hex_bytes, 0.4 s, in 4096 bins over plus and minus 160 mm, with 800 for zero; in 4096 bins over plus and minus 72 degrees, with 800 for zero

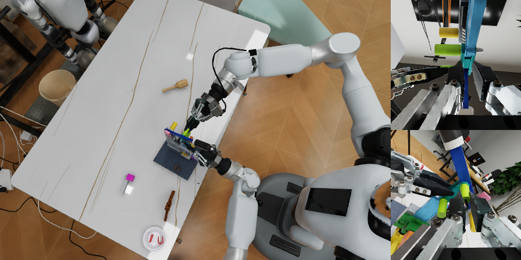R -29 838 276, -63 19 -75, -62 -71 33, 13. L -34 863 243, -79 -43 44, -49 1 -87, 17. Camera 1100, 0 95 31, 100 0 0

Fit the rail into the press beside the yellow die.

8087FD7A9800800800BB97F17FC7988007FD802B0A
